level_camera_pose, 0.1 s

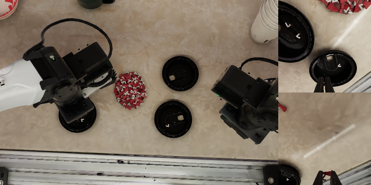R 229 794 130, -4 100 2, 74 5 -67, 13. L -136 805 175, 0 100 0, 53 0 -85, 5. Camera 860, 1 97 24, 100 -1 0
R557699283496600502574505433013 L466701294500600500553500415005

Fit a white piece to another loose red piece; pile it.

R554694285487599504588513454010 L467694295513599502559494420001
